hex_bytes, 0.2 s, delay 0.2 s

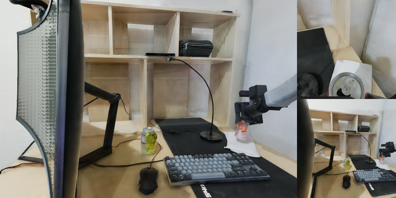R 509 247 736, 19 45 87, 98 0 -21, 62. Camera 369, 0 16 99, 100 -1 0

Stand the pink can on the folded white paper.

7C77FE8298008008003CE
